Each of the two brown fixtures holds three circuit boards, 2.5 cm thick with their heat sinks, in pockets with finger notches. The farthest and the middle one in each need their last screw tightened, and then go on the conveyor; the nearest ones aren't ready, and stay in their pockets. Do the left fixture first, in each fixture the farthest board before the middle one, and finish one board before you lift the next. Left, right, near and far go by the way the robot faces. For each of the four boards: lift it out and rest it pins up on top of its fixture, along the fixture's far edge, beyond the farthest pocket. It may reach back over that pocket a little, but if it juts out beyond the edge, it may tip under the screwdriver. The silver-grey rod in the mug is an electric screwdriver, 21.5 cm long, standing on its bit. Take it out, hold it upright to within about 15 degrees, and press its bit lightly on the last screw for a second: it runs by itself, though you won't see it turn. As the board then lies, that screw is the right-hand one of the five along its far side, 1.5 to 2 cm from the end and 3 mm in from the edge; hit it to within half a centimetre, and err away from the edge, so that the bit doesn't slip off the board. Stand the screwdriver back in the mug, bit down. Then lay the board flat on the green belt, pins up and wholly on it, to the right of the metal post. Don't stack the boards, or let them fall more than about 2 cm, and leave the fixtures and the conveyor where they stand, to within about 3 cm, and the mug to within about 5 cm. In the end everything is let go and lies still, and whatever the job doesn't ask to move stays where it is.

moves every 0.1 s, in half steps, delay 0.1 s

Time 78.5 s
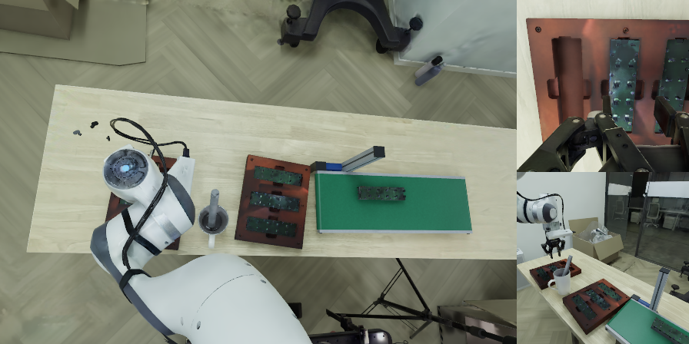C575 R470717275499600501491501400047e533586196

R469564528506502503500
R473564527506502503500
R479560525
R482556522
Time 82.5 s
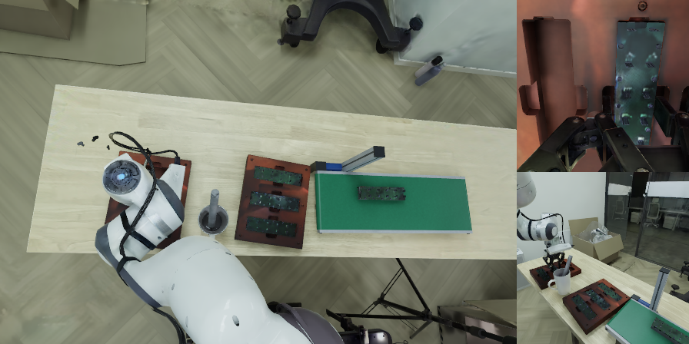C575 R466738276500600501491501400047e526601203

R505514490
R503514492
R503514492
R502514493
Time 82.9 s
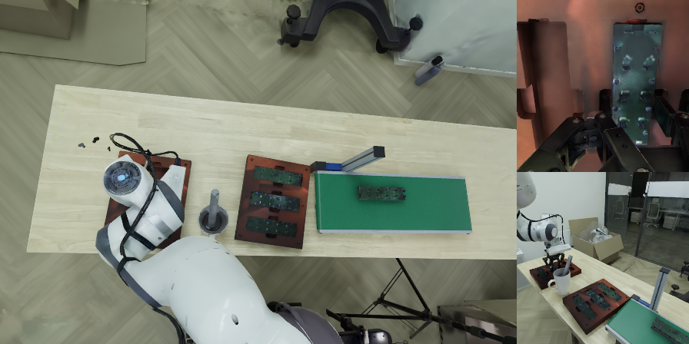C575 R466739275500600500491500400047e526602203

R502514496
R502514496
R500514497
R500514497
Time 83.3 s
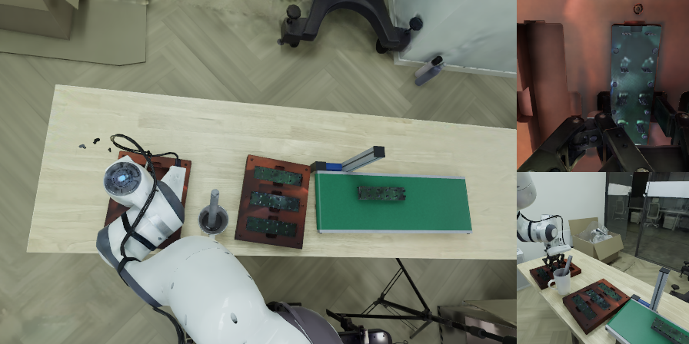C575 R467740274500600500491500400047e526602203

R499512499
R497510500
R497508500
R499508501
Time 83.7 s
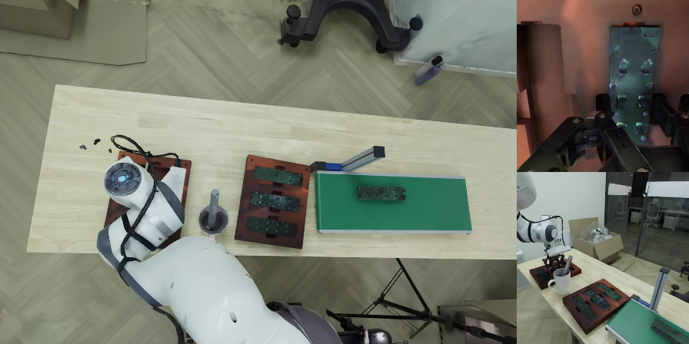C575 R467741274500600500491500400047e526602203

R499508501
R499506501
R497506503
R497504503
R497504503
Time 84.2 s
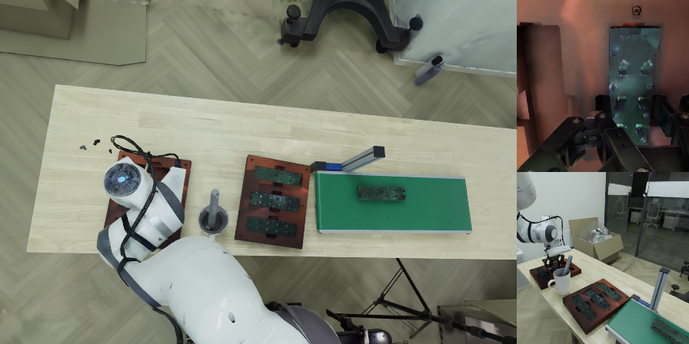C575 R467741274501600500491500400047e525603203

R497502500
R497502500
hold
hold
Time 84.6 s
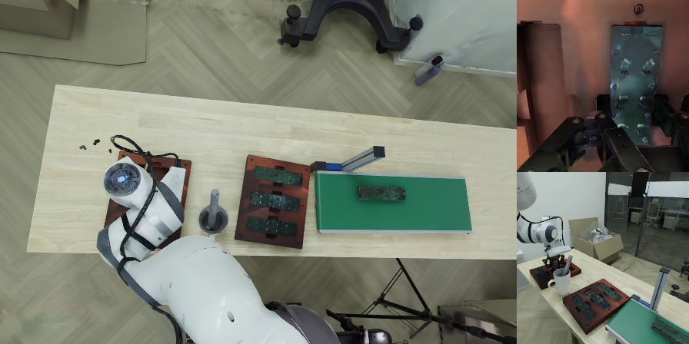C575 R467741274501600500491500400047e525603203

R499500499500500500460
R499500499500500500460
R500500500500500500460
R501500499500500500461
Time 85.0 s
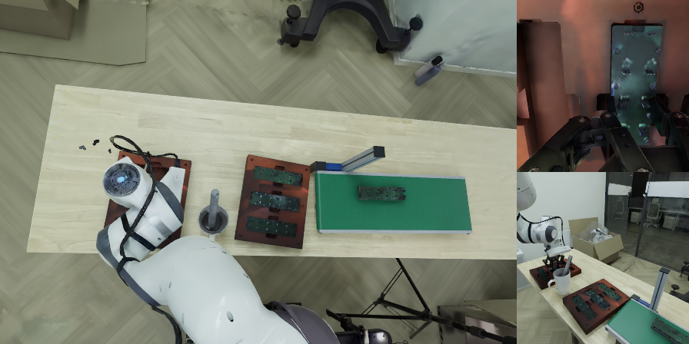C575 R466741274501600500491500400039e525603203

R501500499500500500461
R501500499500500500461
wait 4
R501478499
R501458499
R501436499
R501414499
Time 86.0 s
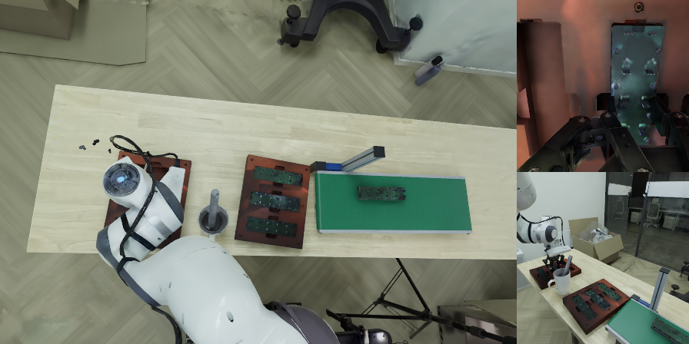C575 R466740275500600501491501400039e525602203

R503400494
R505392493
R508398512
R511408530
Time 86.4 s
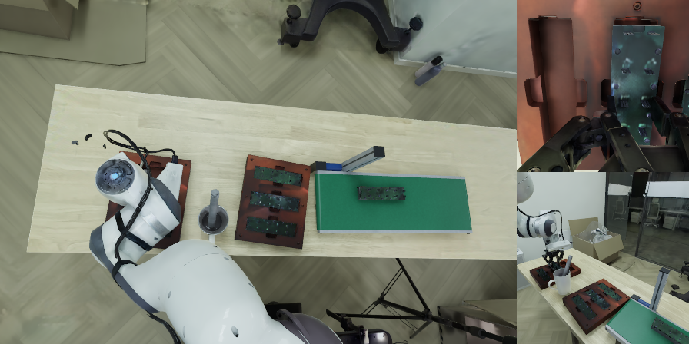C575 R465730277501600502491503400039e526598201

R516438550
R515466570494500503490
R510486583493498504490
R506502592493498504490
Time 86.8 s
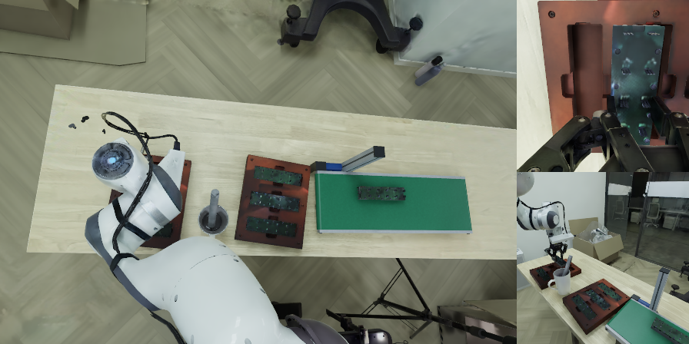C575 R468724286502600504489504401039e528598202

R500510592493498504490
R496510585493496504490
R494508573493496504490
R492512556493498504490
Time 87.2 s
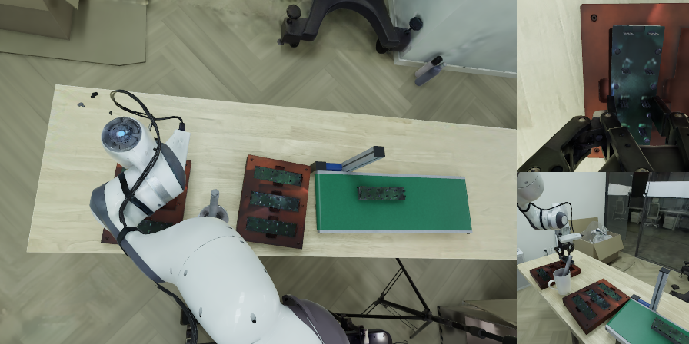C575 R470726297502600503490504401039e528607206

R492514542494498505490
R494516529494498505490
R495514521493498504490
R498508515493498504490
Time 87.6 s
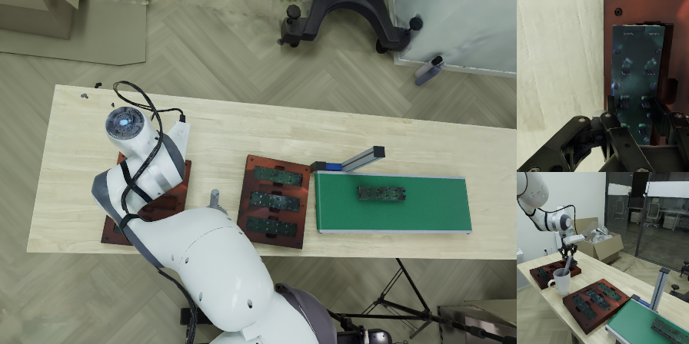C575 R469730302502600504489504401039e527614208

R498500513493496504490
R498500510494496503490
R498500504494498503490
R499502501494498503490
